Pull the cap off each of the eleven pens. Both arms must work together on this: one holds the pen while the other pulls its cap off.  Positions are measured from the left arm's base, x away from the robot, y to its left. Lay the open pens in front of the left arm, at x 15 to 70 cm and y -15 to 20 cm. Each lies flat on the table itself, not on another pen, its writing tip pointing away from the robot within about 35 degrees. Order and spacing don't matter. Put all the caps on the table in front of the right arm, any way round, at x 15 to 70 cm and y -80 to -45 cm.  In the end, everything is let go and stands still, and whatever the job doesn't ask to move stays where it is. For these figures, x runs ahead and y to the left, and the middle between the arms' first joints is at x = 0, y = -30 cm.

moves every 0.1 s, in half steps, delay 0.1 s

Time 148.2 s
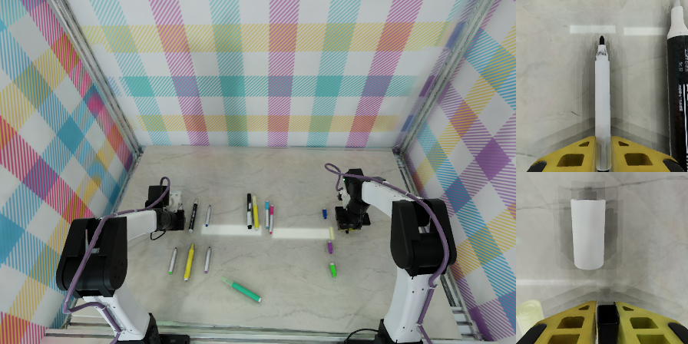C551 R570717358497600501600503495010 L424717369501588547600500497009

R511506475490500499491 L498510492
R511506475490500499491 L500510492
R511506475490500499491 L500510492
R511506473490500499491 L500510492
R511506475490500499491 L500510492
R511506475490500499491 L500510492
R509506476490500499491 L500510492
R507506476490500499491 L500508492
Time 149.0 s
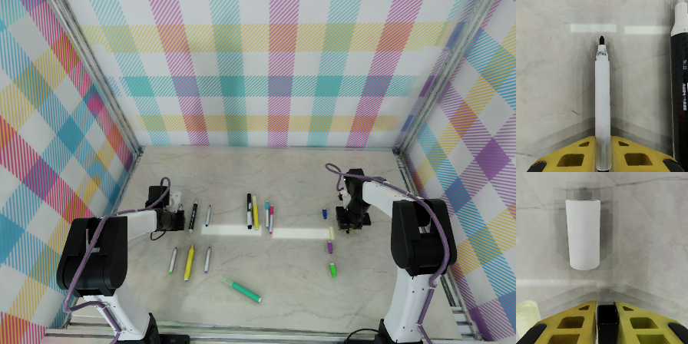C551 R571717358497600501600503495010 L424717369501589546600500497009

R507506476492500498491 L500508492
R507506476490500499491 L500508494
R507506474490500499491 L500508492
R507506476492500498491 L500508492
R507506476492500498491 L500506494
R507498478494500498514 L500500496498502502525
R507488484496500498514 L498492498500502502525
R505466490504500498512 L498456508510500501519
R506444498512500499500 L499422518522500501500
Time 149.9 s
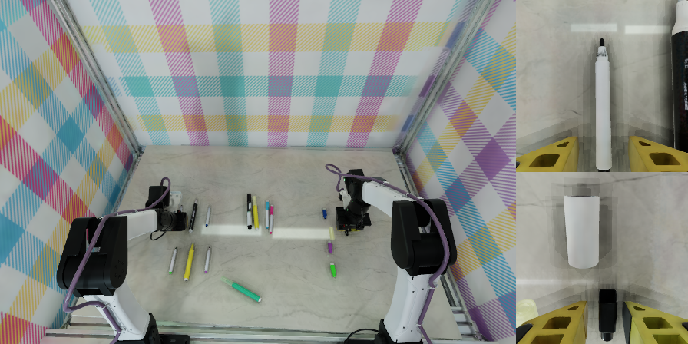C551 R571717358497600501600503495022 L424717369501589546600501497032

R502420502518500499500 L529382518530500498500
R500398506524500501500 L559348519538502496500
R488392499515502515500 L612376500526502493500
R475394489502502530500 L655420484511500487500
R469402486492502538500 L673460473497498486500
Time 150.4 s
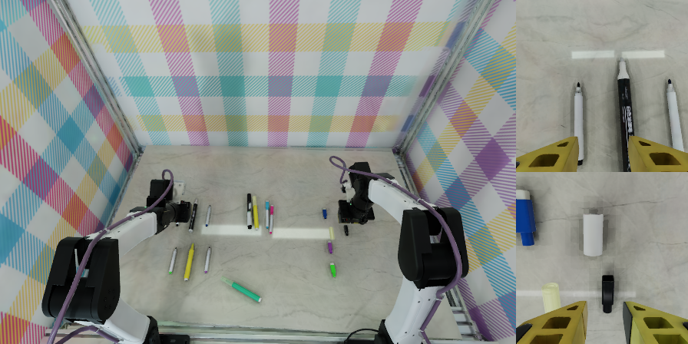C551 R570706360495599510600505495023 L435700371503580560600501493032

R463404482488500543500 L669472473491492484500
R458416472492498534500 L661474477489486487500
R456424466495496528500 L659482478485486489500
R466446466495496520500 L659490470483486491500
R475448475501496514500 L657490468482486493500
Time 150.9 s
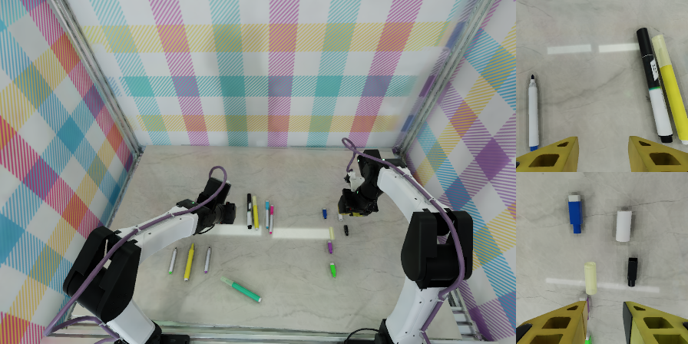C551 R566695360479598507597521494023 L472697366513583555599493487032

R483450485505498510500 L654492466482486495500
R485452489507498510500 L652496464482486497500
R487454491506498508500 L624520463480486503500
R485454491506498508500 L596542465476488509500
R485456491506498508500 L541564472477488517500
